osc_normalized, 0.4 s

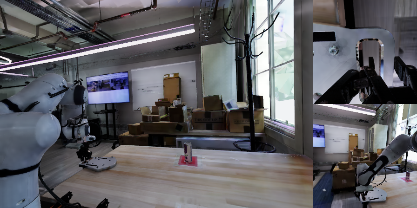R 574 369 0, -2 -1 -100, 3 100 -1, 37. Camera -210 -496 470, 95 30 -4, 30 -95 -6

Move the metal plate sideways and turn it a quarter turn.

[0.001, -0.002, -0.002, 0.000, 0.000, 0.000, 0.17]
